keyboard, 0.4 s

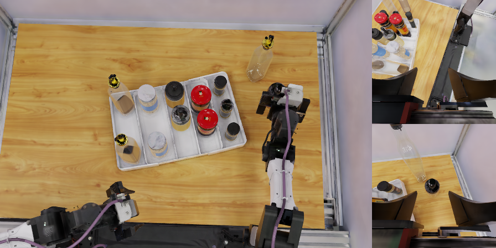R 296 1304 420, 17 35 92, 98 0 -18, 90. L -142 1229 73, 83 49 26, 30 -1 -95, 90. Camera 1465, 0 97 25, 100 0 0

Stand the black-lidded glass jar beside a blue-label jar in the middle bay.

L> a2 s4 e1
